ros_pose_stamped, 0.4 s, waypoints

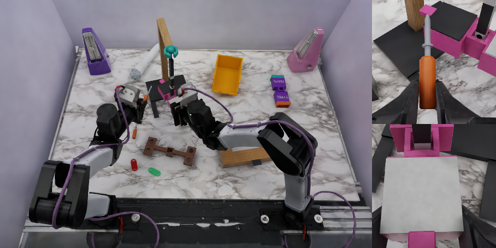R 383 75 90, 83 48 -30, 51 -86 1, 50. L 367 201 153, 89 -43 -11, -44 -90 0, 13. Camera -175 60 936, 50 -1 -87, 0 -100 1
right_pose: {position: {x: 0.3832, y: 0.0752, z: 0.0896}, orientation: {x: -0.776, y: -0.213, z: -0.573, w: 0.152}}
right_gripper: {position: 0.0501}
left_pose: {position: {x: 0.3673, y: 0.2015, z: 0.1529}, orientation: {x: 0.726, y: -0.167, z: 0.650, w: 0.149}}
left_gripper: {position: 0.0125}

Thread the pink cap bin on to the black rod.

right_pose: {position: {x: 0.3830, y: 0.0743, z: 0.1262}, orientation: {x: -0.767, y: -0.206, z: -0.585, w: 0.161}}
right_gripper: {position: 0.0384}
left_pose: {position: {x: 0.3673, y: 0.2014, z: 0.1530}, orientation: {x: 0.726, y: -0.167, z: 0.650, w: 0.149}}
left_gripper: {position: 0.0000}
